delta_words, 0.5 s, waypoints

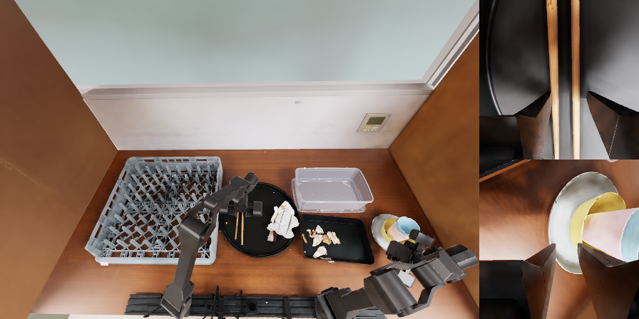R 582 818 221, 21 85 49, 49 -52 70, 22. L -17 883 405, 0 100 -2, 100 0 -9, 39. Camera 899, -2 77 64, 100 3 0

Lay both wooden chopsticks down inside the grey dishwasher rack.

R right 0 tipaway 0 open 1 L left 1 tipaway 0 close 26
